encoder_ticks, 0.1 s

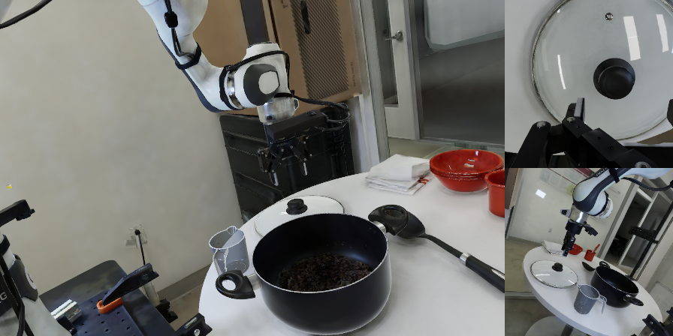R joints 13 44 1 -100 -1 145 -57, 640 161 125, 0 0 -100, -95 31 0, 76. Camera 93 -501 469, 52 79 -32, 76 -60 -23
2193,2552,2062,912,2036,3700,1402,76

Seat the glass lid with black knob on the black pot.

2194,2595,2061,928,2036,3727,1402,76
